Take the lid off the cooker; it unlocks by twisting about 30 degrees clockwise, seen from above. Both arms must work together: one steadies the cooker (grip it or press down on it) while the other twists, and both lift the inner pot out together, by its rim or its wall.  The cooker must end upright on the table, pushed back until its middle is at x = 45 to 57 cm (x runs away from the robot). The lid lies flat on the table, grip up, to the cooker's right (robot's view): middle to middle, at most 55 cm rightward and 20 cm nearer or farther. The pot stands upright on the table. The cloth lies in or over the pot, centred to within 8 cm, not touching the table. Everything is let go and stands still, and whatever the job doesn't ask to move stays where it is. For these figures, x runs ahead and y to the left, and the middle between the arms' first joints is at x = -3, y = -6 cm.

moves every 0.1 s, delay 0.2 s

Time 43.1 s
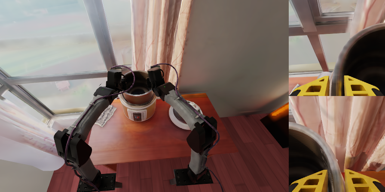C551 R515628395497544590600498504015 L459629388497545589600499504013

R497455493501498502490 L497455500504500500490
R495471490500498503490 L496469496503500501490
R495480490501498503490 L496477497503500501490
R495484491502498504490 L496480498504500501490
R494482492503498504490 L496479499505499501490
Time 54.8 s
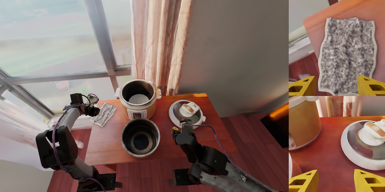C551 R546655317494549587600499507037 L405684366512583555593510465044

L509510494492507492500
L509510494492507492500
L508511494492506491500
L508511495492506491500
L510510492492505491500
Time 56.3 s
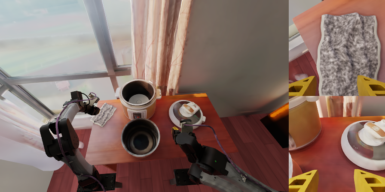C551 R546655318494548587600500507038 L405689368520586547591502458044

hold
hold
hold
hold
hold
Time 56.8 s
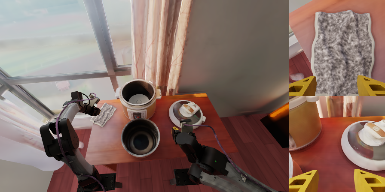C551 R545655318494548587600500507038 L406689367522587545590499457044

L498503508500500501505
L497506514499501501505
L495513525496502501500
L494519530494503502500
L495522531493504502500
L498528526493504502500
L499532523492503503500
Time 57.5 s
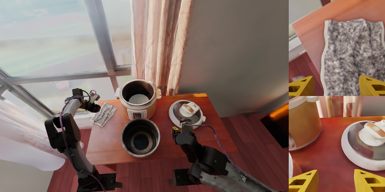C551 R545655318494548587600500507038 L402693378523587543590498456049

L499534521493503503500
L499535515494502503500
L500534507495501503500
L500529502496500503500
L500523503498500504500
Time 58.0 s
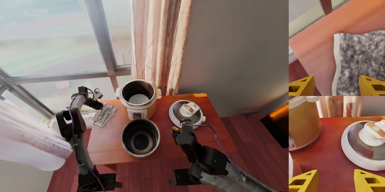C551 R545655318494548587600500507038 L402706387525590537588495453049

L499519506500500504500
L499518507501500504500
L498516507501500504460
L498515506501500504460
L498515505500500504470
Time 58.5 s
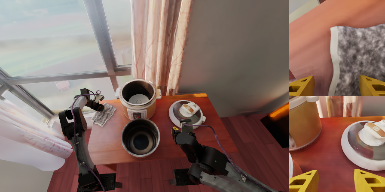C551 R545655318494548587600500507038 L403710387525590535588494453030

L500518499498500503491
L500516499498500503492
L499515499498500503492
L499515498498500503492
L500507497498500503493
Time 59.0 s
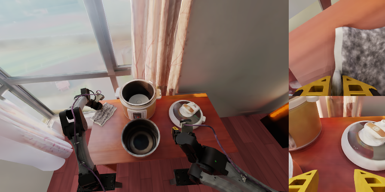C551 R545655318494548587600500507038 L402710389524590537588496453009

L502500495498500502493
L505481489
L508463485
L515446474498498500493
L522428466500496500493
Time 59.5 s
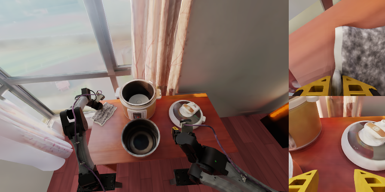C551 R545655318494548587600500507038 L402710390522590537588498452009

L519431470501496499493
L520424471505494499493
L522426467507491498493
L527428455506489497493
L520437469507491498493
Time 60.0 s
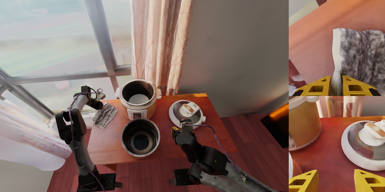C551 R545655318494548587600500507038 L410696378520591535589497455009

L520434472509491498493
L521436467508490498493
L527434455507489497493
L521441466507491498493
L522439465507491497493
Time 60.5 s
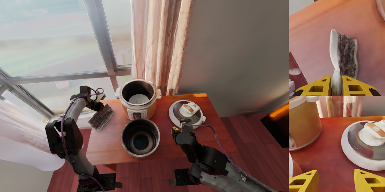C551 R545655318494548587600500507038 L419680366518590540593499462009

L522442460506489497493
L527442449504488497493
L530435444505488497493
L519446457505490497493
L516450455504489497493
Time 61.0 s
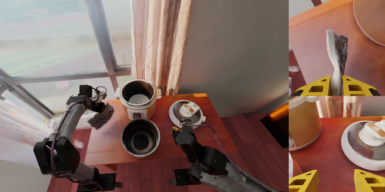C551 R545655318494548587600500507038 L430662355515586548595501469009

L518452453503488497493
L523442447505487497493
L517445457507490497493
L513439457509488497493
L511442456508487497493
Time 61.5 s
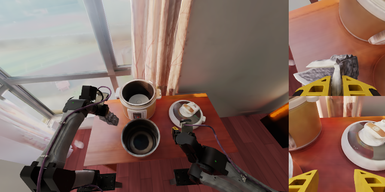C551 R545655318494548587600500507038 L441648341513585550597500475009

L516442451507487497493
L512447455507488496493
L501456461507488497493
L491470471505489497493
L488478478504491498493
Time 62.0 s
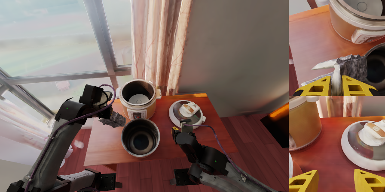C551 R545655318494548587600500507038 L450634331510583555598500482009

L488480482505493498493
L491478484506495497493
L492478485507496497493
L493477486507497497493
L494479487507498497493
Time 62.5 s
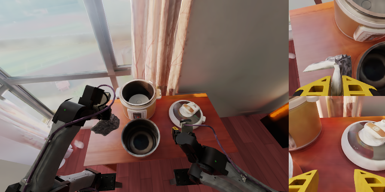C551 R545655318494548587600500507038 L448634329506584554599500488009

L495484490505499498493
L497493495
hold
L500504502
L501504503
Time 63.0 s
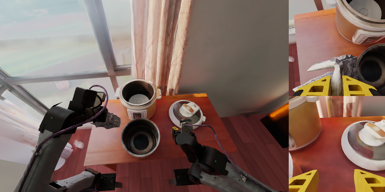C551 R545655318494548587600500507038 L447628325508580560599498490009

L501503503
L501503503
L501503503
L501502502
hold
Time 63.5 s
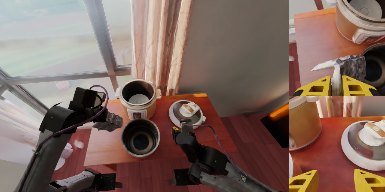C551 R545655318494548587600500507038 L447628325507581559599498490009

hold
hold
hold
hold
hold
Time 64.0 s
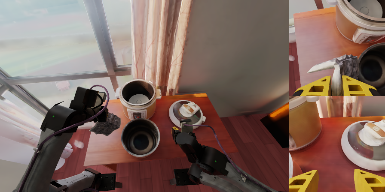C551 R545655318494548587600500507038 L447628325507581559599498490009

hold
hold
hold
hold
hold
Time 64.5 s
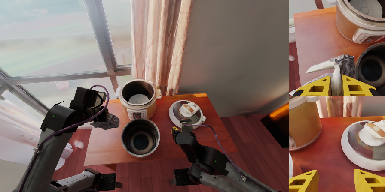C551 R545655318494548587600500507038 L447628325507581559599498490009

hold
hold
hold
hold
hold
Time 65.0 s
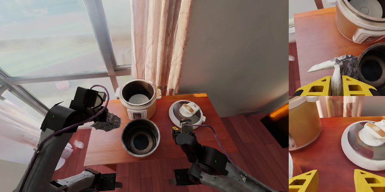C551 R545655318494548587600500507038 L447628325507581559599498490009

hold
hold
hold
hold
hold
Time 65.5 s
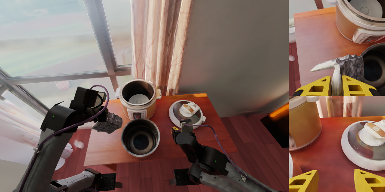C551 R545655318494548587600500507038 L447628325507581559599498490009

hold
hold
hold
hold
hold
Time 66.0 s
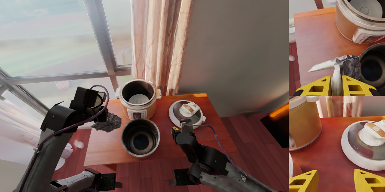C551 R545655318494548587600500507038 L447628325507581559599498490009

hold
hold
hold
hold
hold
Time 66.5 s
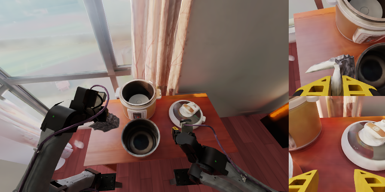C551 R545655318494548587600500507038 L447628325507581559599498490009

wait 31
L507500499501501500493
L515499498501503500493
L528497496501506500493
L537496495501508500493
L538494496502508500493
L538493496502507500493
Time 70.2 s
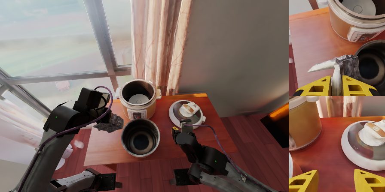C551 R545655318494548587600500507038 L455628324512581558598499481009

L537492495502506499493
L539492495502506499493
L526495497501503500493
L526495497501503500493
L529494496502505500493
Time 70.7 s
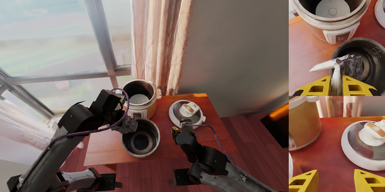C551 R545655318494548587600500507038 L473626321522580556594498466009

L538493494502507500493
L528496495501505501493
L526506497500504502493
L525515497499504502493
L526517497499504502493
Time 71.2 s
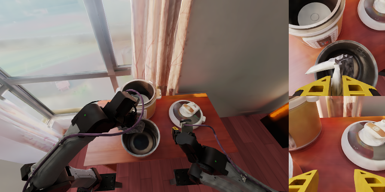C551 R545655318494548587600500507038 L485626318528579554590498457009

L519530500497503502493
L510542503495500503493
L504546503494499504493
L503541501495499501493
L503537500495499499493
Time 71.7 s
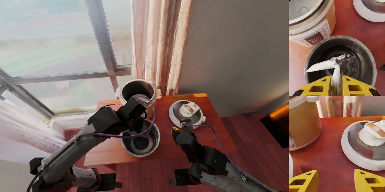C551 R545655318494548587600500507038 L491639317524584548588502453009

L503536500495499498493
L501536499496499497493
L501536500496499497493
L501531499497499496493
L502531500498499496493
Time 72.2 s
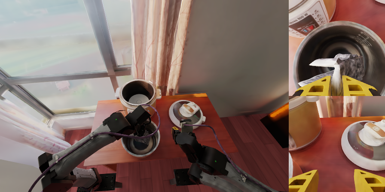C551 R545655318494548587600500507038 L491656317519589542588503453009

L503533500498499496493
L502529499499499496493
L502531500499499496493
L502534501499499496493
L501531500498499496493
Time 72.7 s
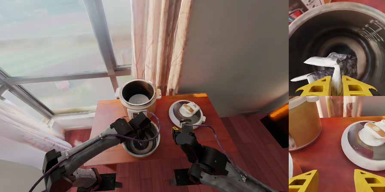C551 R545655318494548587600500507038 L492671316519590539588503453009

L501534500498499497493
L498542498496499499493
L493545495494499502493
L490546493493499504493
L494539494494499503493
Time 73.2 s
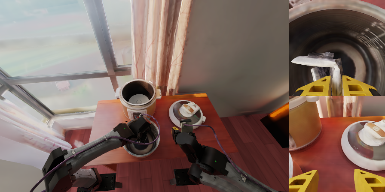C551 R545655318494548587600500507038 L493681318523588541588500453009

L496529495495499502523
L496522495495499502523
L495519495495499502517
L491519492494499503500
L490520491493499504500
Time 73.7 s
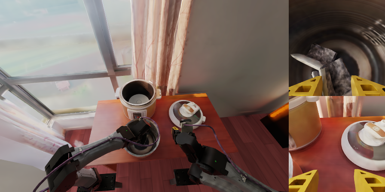C551 R545655318494548587600500507038 L495686318524588542588498453030

L491517492494499503500
L494503494495500502500
L496491495497500501500
L497467497
L498445498
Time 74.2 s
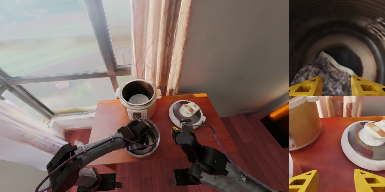C551 R545655318494548587600500507038 L492690317521590538589499453030

L497425500
L490419497
L467428489500496501506
L448439484500492502506
L440455481500490502505
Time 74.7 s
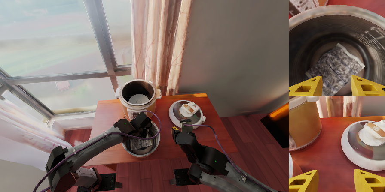C551 R545655318494548587600500507038 L493668320522589539589498455032

L442463482501490502500
L448468485502491501500
L462477488502494501500
L465479490503495501500
L469481490503496502500
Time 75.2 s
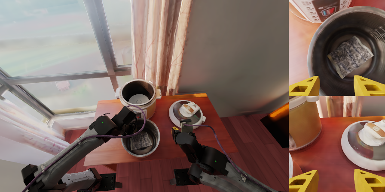C551 R545655318494548587600500507038 L475656316518589542594497467036

L468481491503496502500
L470482490503497502500
L474483491503498502500
L478484491503499502500
L482486492
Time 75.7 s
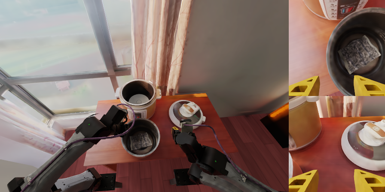C551 R545655318494548587600500507038 L466652315515588545596497474036

L483486492503500501500
L484485493503500501500
L485484492
L486485492503500501500
L489485492
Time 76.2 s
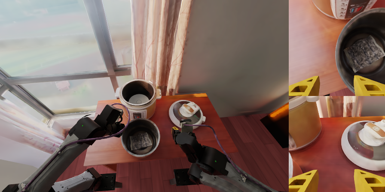C551 R545655318494548587600500507038 L461651315513588545597498477036

L491485493503501500500
L493486493503501500500
L494486494503502500500
L495485494503502500500
L495485494503502500500
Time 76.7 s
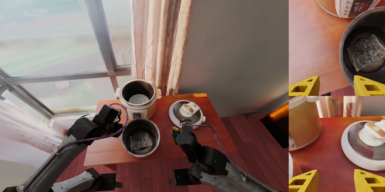C551 R545655318494548587600500507038 L460651314512588545598498478036

L495487495503501499500
L496493497
L498498498
hold
hold
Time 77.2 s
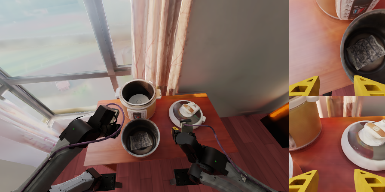C551 R545655318494548587600500507038 L458647313513587548597498477036

L501501502
L501501502
L501501502
L501501502
L501501502
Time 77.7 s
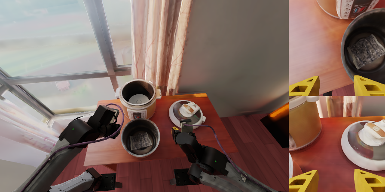C551 R545655318494548587600500507038 L458647312513587548597498477036

L501501501
L501501502
L501501501
hold
hold
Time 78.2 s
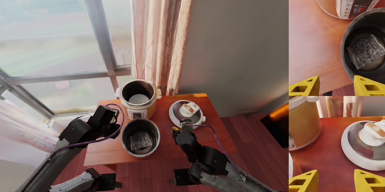C551 R545655318494548587600500507038 L458647312513587547597498477036

hold
hold
hold
hold
hold
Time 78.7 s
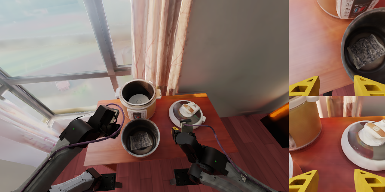C551 R545655318494548587600500507038 L458647313513587547597498477036

done
